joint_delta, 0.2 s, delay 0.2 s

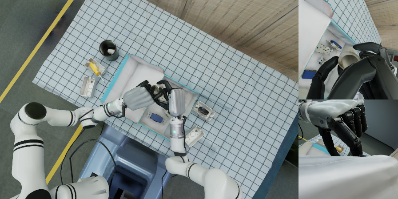R joints 79 -103 0 -85 -41 89 9, 434 72 229, -1 99 -16, 89 8 45, 42, tips -20 91 120, -37 126 141, -31 78 85, -43 79 67, -60 77 59. L joints -39 -91 -11 -85 97 78 51, 433 73 230, 53 -52 -67, 37 -57 73, 34, tips 10 91 120, 31 121 145, 30 81 88, 41 81 70, 55 84 57. Camera 346 61 905, 6 3 -100, 45 -90 0

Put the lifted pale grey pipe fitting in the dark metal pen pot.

R460539464487474491529507t500500500i500500500 L523538508477490502482466t500500500i500500500
